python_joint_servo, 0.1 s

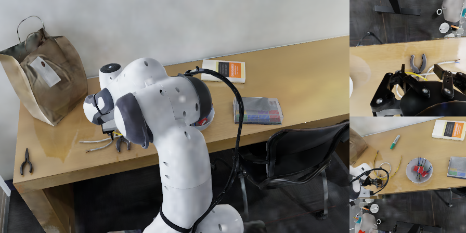R joints 11 19 9 -121 -4 138 18, 535 201 68, -3 -1 -100, -5 100 -1, 81. Camera -342 69 1101, 68 -6 -73, -10 -100 -1
arm.servo_j([0.200, 0.334, 0.160, -2.110, -0.070, 2.409, 0.318])
arm.gripper.move(0.081)

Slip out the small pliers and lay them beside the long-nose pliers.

arm.servo_j([0.205, 0.341, 0.159, -2.096, -0.079, 2.426, 0.311])
